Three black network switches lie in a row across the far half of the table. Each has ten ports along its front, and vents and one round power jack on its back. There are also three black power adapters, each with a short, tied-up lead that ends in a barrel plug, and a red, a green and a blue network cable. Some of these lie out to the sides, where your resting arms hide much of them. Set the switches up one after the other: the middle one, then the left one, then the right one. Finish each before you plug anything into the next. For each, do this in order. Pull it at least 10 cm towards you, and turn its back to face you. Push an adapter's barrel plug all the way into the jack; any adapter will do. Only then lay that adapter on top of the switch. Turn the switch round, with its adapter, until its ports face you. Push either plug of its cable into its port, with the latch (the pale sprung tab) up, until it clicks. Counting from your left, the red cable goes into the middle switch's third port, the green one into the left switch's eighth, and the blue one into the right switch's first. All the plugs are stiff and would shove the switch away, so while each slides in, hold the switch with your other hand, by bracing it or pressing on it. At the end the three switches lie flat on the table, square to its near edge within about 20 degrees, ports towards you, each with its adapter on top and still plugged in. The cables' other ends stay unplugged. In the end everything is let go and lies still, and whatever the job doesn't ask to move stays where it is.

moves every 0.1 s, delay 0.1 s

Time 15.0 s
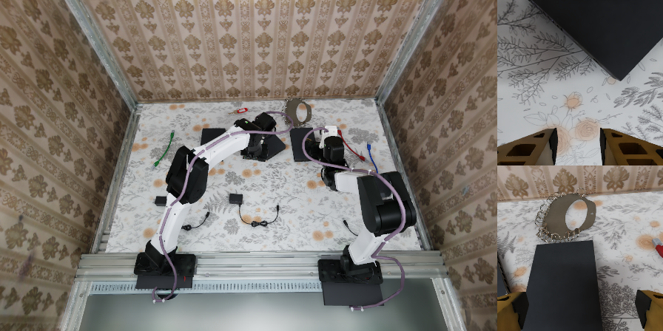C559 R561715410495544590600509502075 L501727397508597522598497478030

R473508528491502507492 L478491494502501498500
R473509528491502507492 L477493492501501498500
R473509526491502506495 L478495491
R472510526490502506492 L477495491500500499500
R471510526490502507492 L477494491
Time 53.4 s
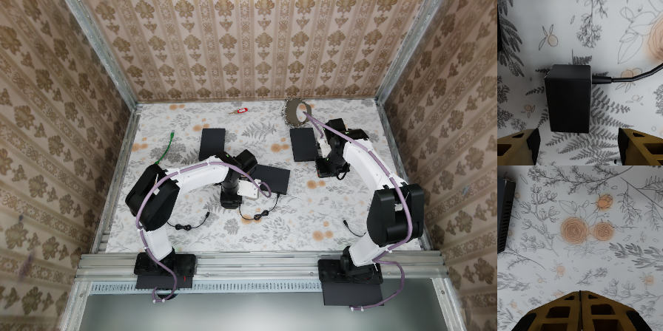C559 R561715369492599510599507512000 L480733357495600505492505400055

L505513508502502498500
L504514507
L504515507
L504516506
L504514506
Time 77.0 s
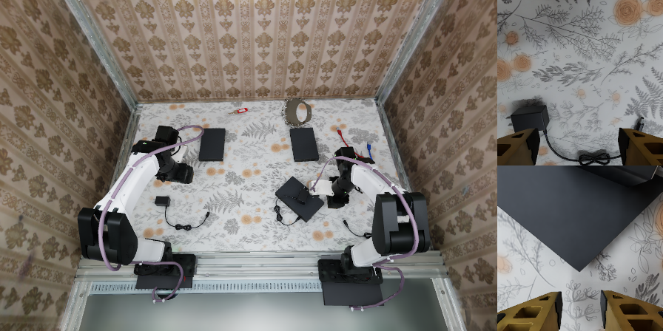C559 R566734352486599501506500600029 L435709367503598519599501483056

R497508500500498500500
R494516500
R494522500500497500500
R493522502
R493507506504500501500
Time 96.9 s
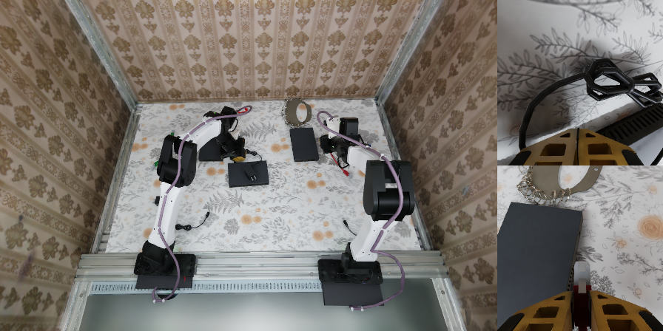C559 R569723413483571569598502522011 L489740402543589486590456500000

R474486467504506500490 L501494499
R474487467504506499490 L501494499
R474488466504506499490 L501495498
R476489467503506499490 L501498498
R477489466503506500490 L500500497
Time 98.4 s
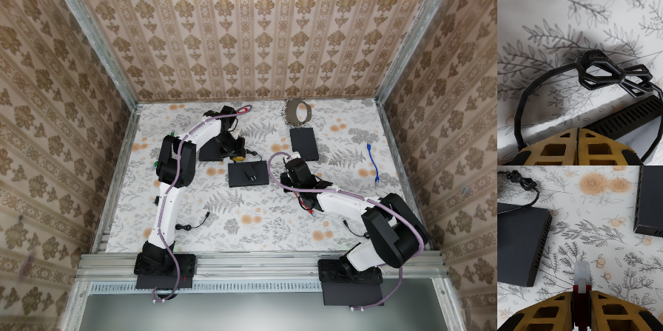C559 R529725375480571567597504525011 L489738402544589486590455499000

R487518472500510497490 L500502499
R484522474499510496490 L500503498
R482521478499511496490 L500503498
R482515483501511497490 L500502498499500501500
R477506490502512498490
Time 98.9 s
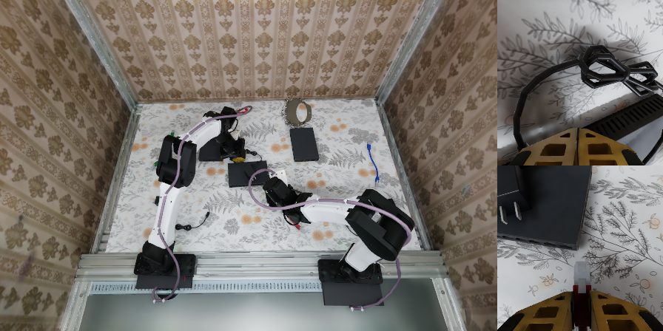C559 R517733364482574564597504523011 L489739401544589485590456499000

R475503493502512498490 L500500501
R475504494501512496490
R477506493501512495490
R479508493500512494490 L500500501
R482508492500511493490
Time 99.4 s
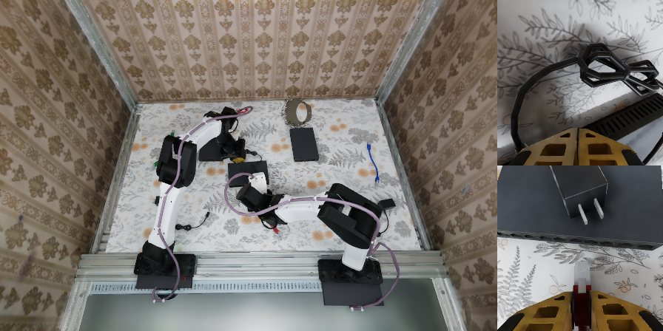C559 R498736362483574565598507518011 L489739401544589485590456499000

R496505494501510493490
R501504494501509492490 L500501500
R503504495501509491490
R499504496501508492490 L500501500500500500500
R501504495502506492490
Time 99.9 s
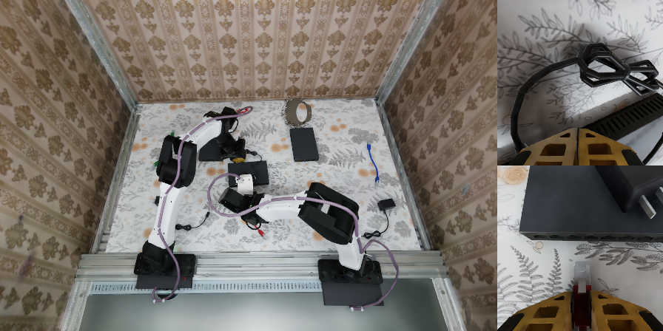C559 R488738362486576564599508511011 L489739401544589485590456499000

R506503495502506491490
R508503496502506491490
R511502499502505491490
R514501501503504492490 L500501499
R516501504503504491490
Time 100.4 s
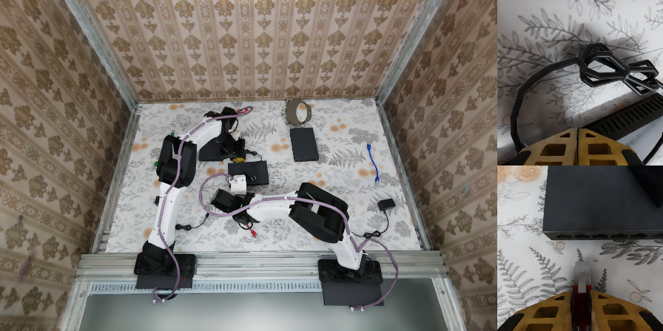C559 R483739362488577563599508509012 L489739401544589485590456499000

R516501506503504492490
R515501506503504492490
R516501503503503492490
R517500503503503492490
R517499502503503492490
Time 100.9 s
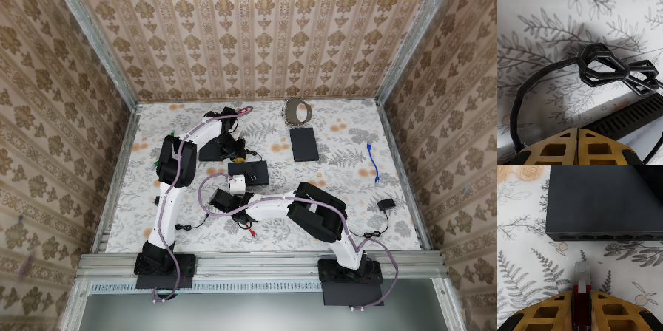C559 R482740362488577563599508509012 L489739400544589485590456499000

R517499502503503492490
R517500502503503492490
R516500502503503492490
R513499502502502494490
R510500501502502496490
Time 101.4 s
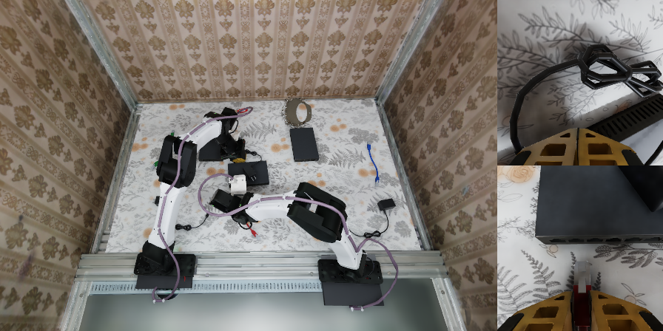C559 R485739363492576564600504507012 L489740400543589485590456499000

R506500500
R503500499
R502501499
R501501498
R500501498
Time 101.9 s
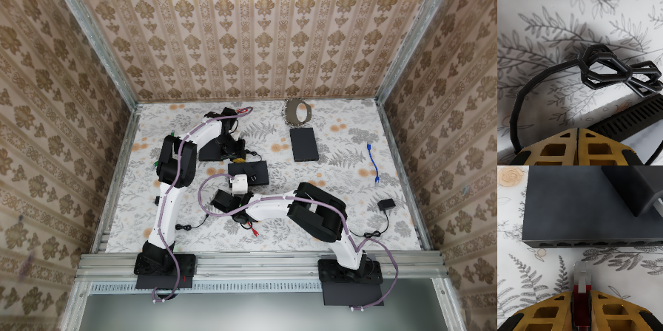C559 R487739363495575566600501506012 L489740400543589485590456499000

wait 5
R498499499
R498499502
R498499505
R497499507
R497498510
R497498512
R495498510
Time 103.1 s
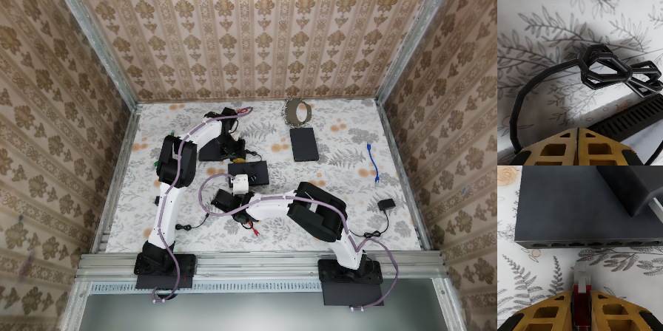C559 R488740364496575566600500505012 L489740400543589485590456499000

R493498507
R491498505
R491498505
R491498505
R491498505
R492499504
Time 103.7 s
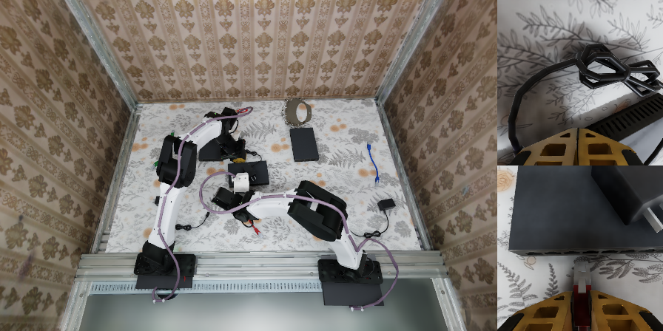C559 R488739365497575566600500505012 L489740400543589485590456499000

R495501502
R497502500
R497502500
R497501500
R498500500
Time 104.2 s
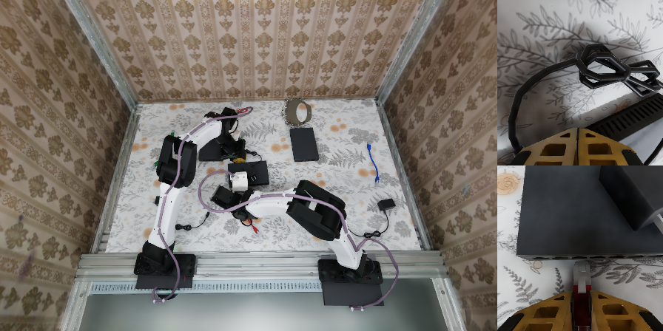C559 R487739366496575566600500506012 L489740400544589485590456499000

R498499500
R499499501
hold
hold
hold
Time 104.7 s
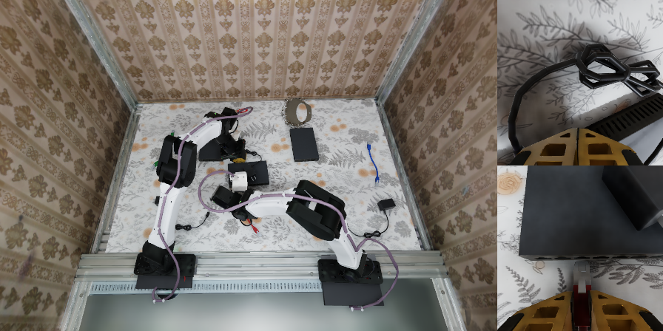C559 R486739366495575565600501506012 L489740400544589485590456499000

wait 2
R501500501500499500490
hold
R501500502
R501501502
R501501502
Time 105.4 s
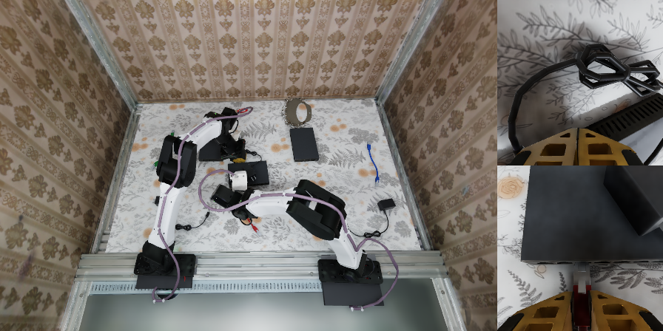C559 R486739367494575566600502507012 L489740400544589485590456499000

R501501503
hold
hold
hold
hold
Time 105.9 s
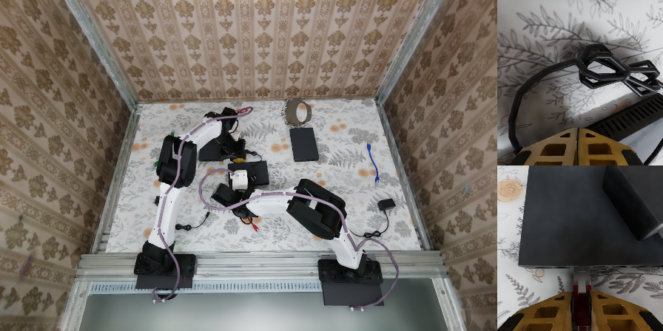C559 R486739368494575566600502507012 L489740400544589485590456499000

L499501497498501500500
L499502494
R500501501 L499502493497501501500
R500501503 L499502491496501501500
R501499508502502500490 L499503486493501501500
R501497513503503501490 L499504481491502502500
R501497512503503501490 L499504481491502502500
R502495516504504501490 L498505476489502502500
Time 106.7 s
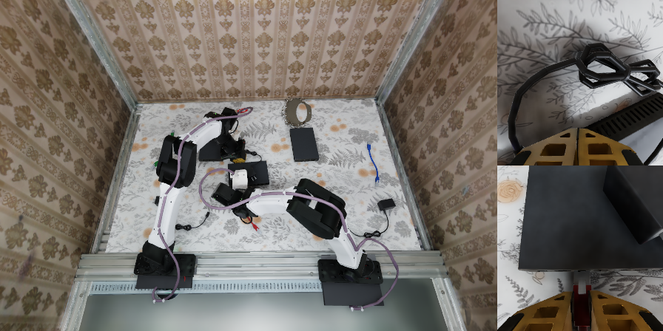C559 R486739368494575566600502507011 L489740400543589485590456499000

R503494519505504502490 L498506473487502503500
R503493522506505502490 L498506470486502503500
R503493520506505502490 L498506470486502503500
R504492522506506502490 L498507467485502503500
R505491523507506502490 L498507465484503503500
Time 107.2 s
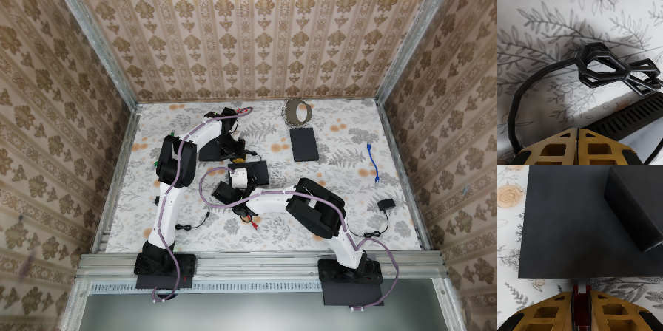C559 R486739369494575566600502507011 L489740400543589484590456499000

R505490525508507503490 L498508462482503504500
R505489527508507503490 L498508459481503504500
R505489527508507503490 L498508459481503504500
R505489527508507503490 L498508459481502504500
R505489527508507503490 L498508459481502504500
R505489527508507503490 L498508459481502504500
R505489527508507503490 L498508459481502504500
R505489527508507503490 L498508459481502504500
R505489526508507503490 L498508459481502504500
R505489526508507503490 L498508459481502504500
R503494512504504502490 L498506469485502503500
R501499498500500500490 L499505480490501502500
R501500498 L499505480490501502500
R501500498 L500503490494501501500
R502500498 L500501500499500500500
R502500498500501500514 L500501501
R502500498500501500512 L500501501
R500495499501501501512 L499486505501500499500
R500490499502500502500 L498472510503500499500
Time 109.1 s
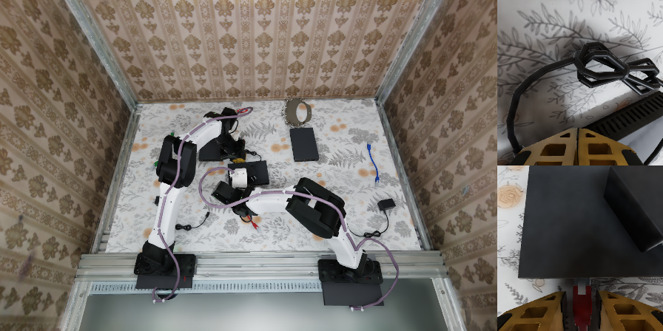C559 R486739370494575566600502507023 L489739400543589485590456498000

R499486499502500503500 L498462512504500498500
R498482499502500503500 L495454515506501498500
R498478499502501504500 L490452515505502499500
R498478499503501504500 L489463512503502500500
R498477499503500504500 L486477512503504503514
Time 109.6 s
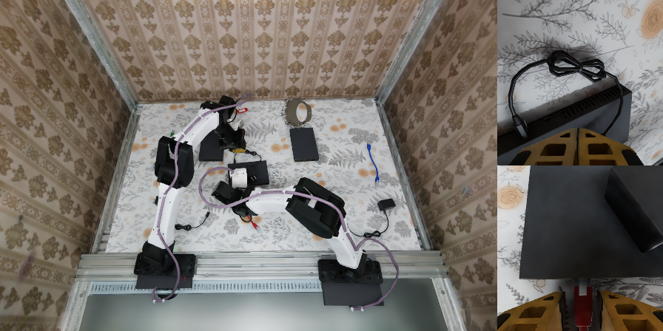C559 R486739370494575566600502507024 L489725405546589491589454495000

R498476498502500504500 L483493510502506506506
R499476498502501504500 L482506516506509510505
R499477497502501503500 L481521523510511513500
R500479496 L480531527511513515506
R501480496 L481532530513514516500
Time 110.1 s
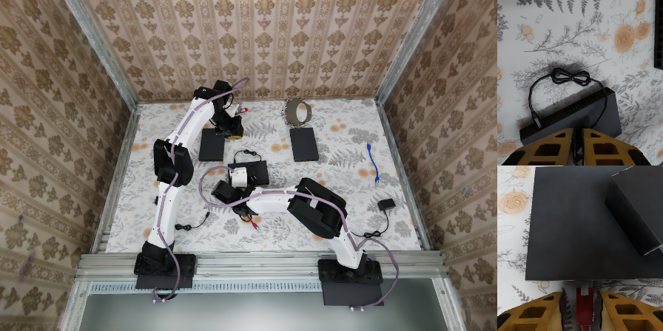C559 R486738370493574567600503507024 L487714412542591499589458482006

R502480496 L482527535516515516505
R503481495501501501500 L481524536518515516500
R503482495 L481524537518515515506
R504483495 L481525538518515515500
R504483495 L483525543520515515506
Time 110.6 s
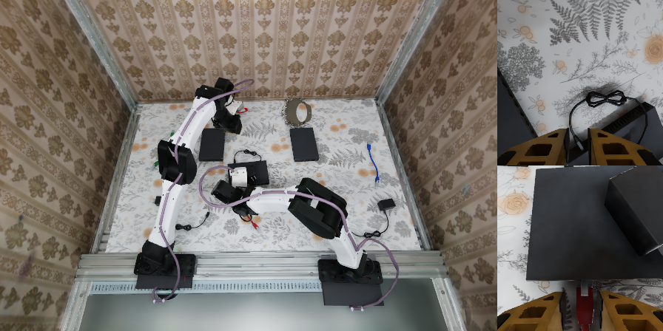C559 R486737370493574567600503507024 L483716420530595511589477460015

R504483494501501500500 L483523545521515514500
R504483494 L484516546523514514505
R504483493 L484512546524514513500
R504483493500501500500 L484513546523514513506
R504483493 L485507549525514513500
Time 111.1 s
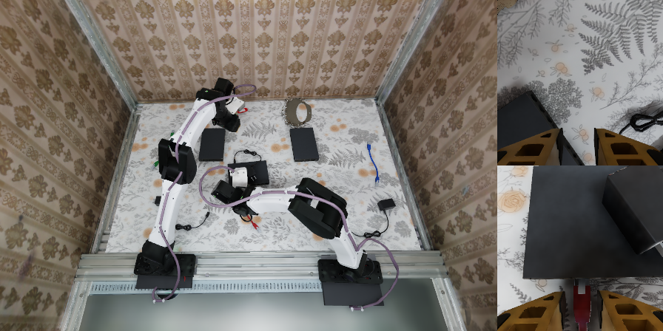C559 R486737370494575566600502507024 L479720430521594526581498442023

R503483493 L486503550526514511505
R502482493 L486507547524513511500
R501482493 L489503537519509509500
R501482493 L492501531515505506500
R501485494501501501500 L494504524511502504500
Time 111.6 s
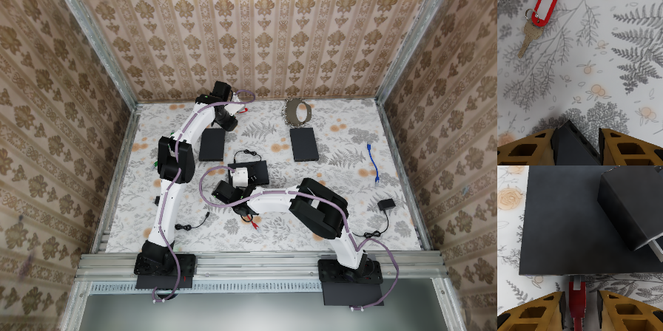C559 R487736369494575566600502507024 L476725440517590540570517431029

R502492496 L494511518507501504500
R503499498 L493515515505500504500
R503502500 L493516515504500503500
R502501501 L493519514503499503500
L493522513502499503500
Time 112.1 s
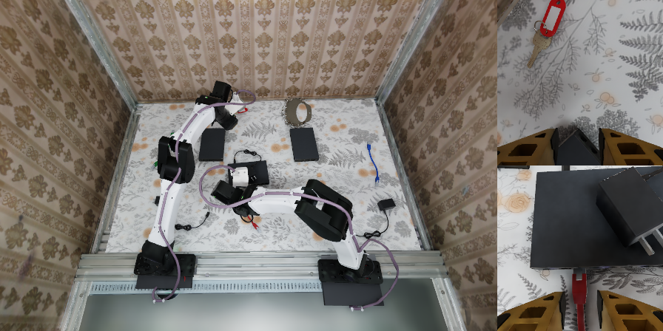C559 R487733367494575566600502506024 L476725442517589543568521430029

L492525512502499503500
R500501500 L492526512502499503500
L492526512501499503500
L493522513502499503500
L493520513502499503500
